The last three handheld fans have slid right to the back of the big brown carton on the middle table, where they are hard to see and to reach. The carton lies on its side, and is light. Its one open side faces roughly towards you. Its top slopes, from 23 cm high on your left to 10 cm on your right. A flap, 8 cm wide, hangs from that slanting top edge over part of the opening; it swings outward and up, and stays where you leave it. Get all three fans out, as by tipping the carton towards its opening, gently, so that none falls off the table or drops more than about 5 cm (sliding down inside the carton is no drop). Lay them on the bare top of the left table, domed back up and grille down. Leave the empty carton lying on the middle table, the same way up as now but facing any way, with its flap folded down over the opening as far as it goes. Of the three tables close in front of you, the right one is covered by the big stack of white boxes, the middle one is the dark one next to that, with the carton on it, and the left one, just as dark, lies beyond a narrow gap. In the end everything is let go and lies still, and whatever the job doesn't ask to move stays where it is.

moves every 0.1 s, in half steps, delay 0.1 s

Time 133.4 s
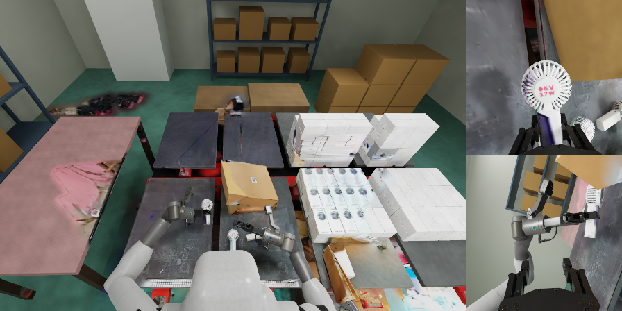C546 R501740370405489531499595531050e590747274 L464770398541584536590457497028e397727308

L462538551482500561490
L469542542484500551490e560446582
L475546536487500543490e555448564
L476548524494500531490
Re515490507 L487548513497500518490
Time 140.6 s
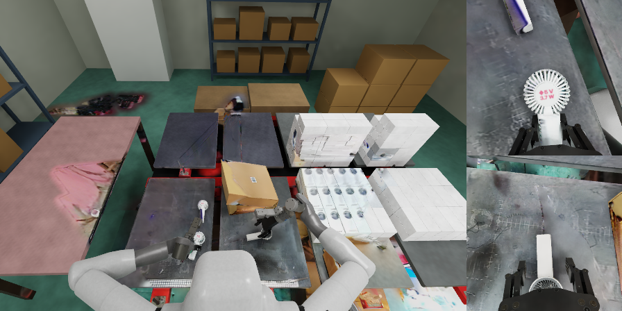C546 R533770373440579489482500598058e610702311 L453783358511591539596500473028e378698301

L494534500
Re502482506 L500518500
Re502482504 L502506500e502512498
R504500502
hold
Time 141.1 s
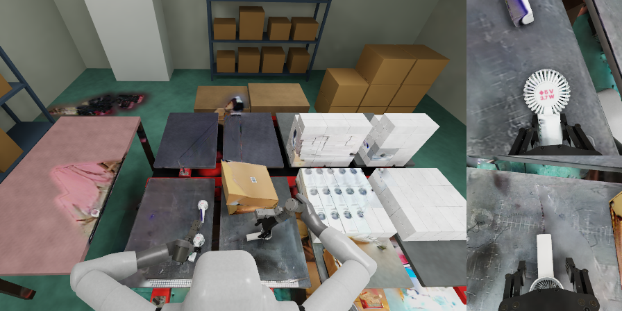C546 R533770373440579490483500598058e610700312 L453788358511591539596500473028e378700301

hold
hold
hold
hold
hold
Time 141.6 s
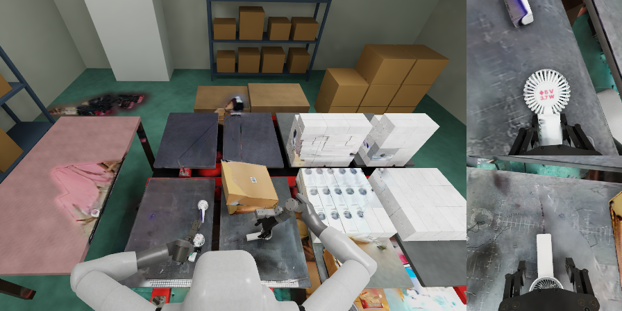C546 R533770373440579489483500598058e610700312 L453788358511591539596500473028e378700301

hold
R494528498 L498500500500498500529
R488556497 L498500500500498500529
R483568491 L502472504500498500525
R485564491 L505442510502498498508
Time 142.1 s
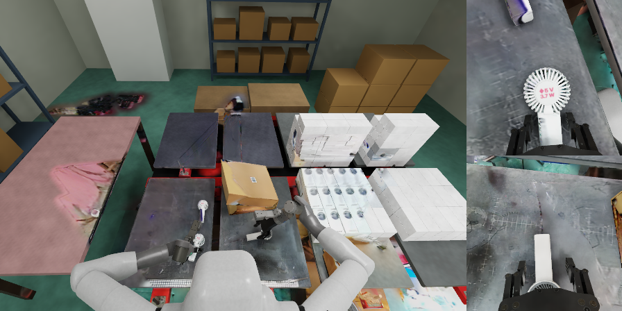C546 R531778374440579490483499599058e609702313 L452788357510592537597500474055e377699300

R487552493 L516422521507498485500
R489546493 L524422522508496475500
R494526494498500500460 L536432521511494461500
R498512496498500500460 L546442523516492451500
R498502498500500500460 L548452521516490445500
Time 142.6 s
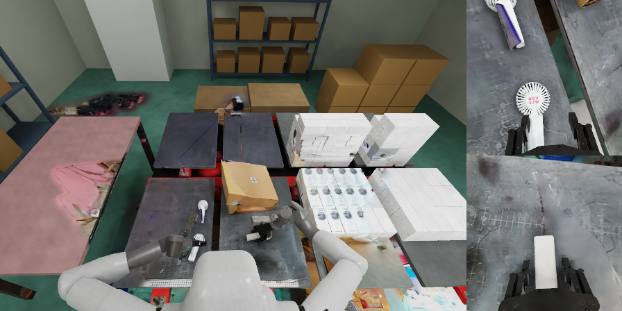C546 R530786373440579490483500599028e606706314 L461771362533583545594475476056e374696293

R496500498500500500472 L551456518514492441500
R498502498500500500473 L549458518514490441500
R498502498500498500473 L547462519514490441500
Re498490506 L547464517514490441500
Re500488506 L547466517514490441500e506536498
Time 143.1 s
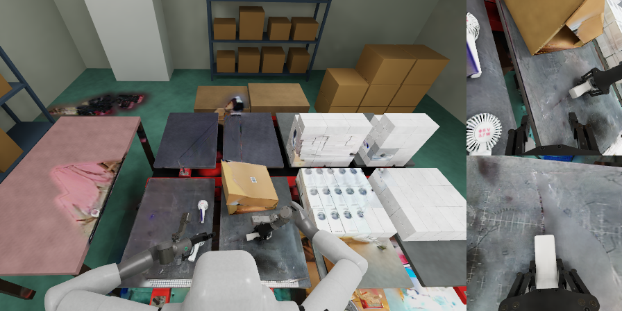C546 R529786373439579490483500599028e606706314 L475759367566548558569432476056e372698285

L551466514512492441500e511548511
L553466514512492439500
L553464516514492439500
L555464516514492439500
L555466516512492441500
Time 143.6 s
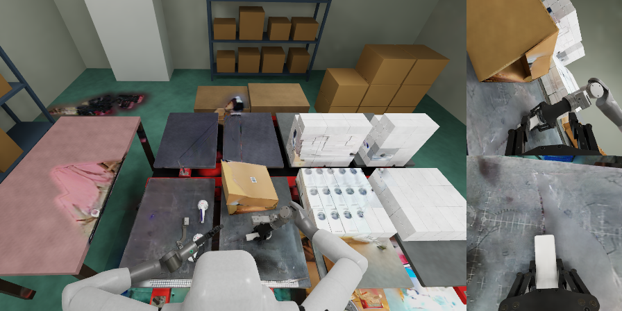C546 R529786373440579490483500598028e606705315 L487749370576504565531410470056e375709289

L555464516512490441500
L533480512507494463500e543570509
L512498503501498490500e518532495
L496498504
L498494502
